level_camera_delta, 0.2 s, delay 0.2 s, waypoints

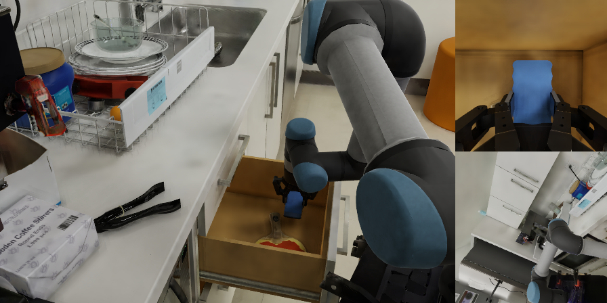R 202 866 1084, 5 98 20, 97 0 -24, 43. Camera 556, 0 54 84, 100 0 0

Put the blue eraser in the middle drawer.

R501505500500501500461
